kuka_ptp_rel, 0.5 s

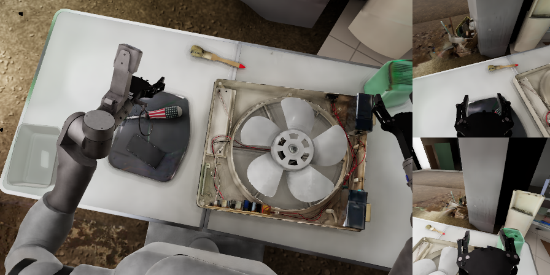R joints -16 28 28 -126 27 40 24, 464 -333 314, 93 25 -26, 26 -97 -1, 70. L joints 5 30 6 -126 -40 62 18, 463 232 183, 77 -15 -62, -22 -98 -4, 70. Camera 159 20 1019, 20 4 -98, 19 -98 0

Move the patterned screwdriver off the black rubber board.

L: PTP_REL {A1 -13.49, A2 17.32, A3 13.34, A4 4.32, A5 -12.54, A6 5.25, A7 -3.52}
